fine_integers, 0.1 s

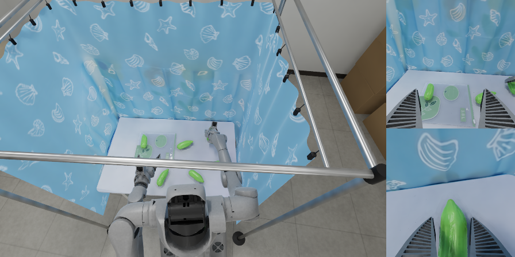R 713 -194 43, 61 -5 -79, -22 -97 -11, 71. L 396 235 308, 90 -4 -43, -3 -100 2, 119. Camera -143 -28 1417, 55 -1 -84, -6 -100 -2
71261,-19356,4305,-29163,3809,-10060,7071,39640,23469,30754,26262,-292,16673,11905

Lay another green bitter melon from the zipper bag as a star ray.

70805,-19369,5550,-29170,3785,-10048,7162,40455,23839,30057,26392,-356,16615,7884
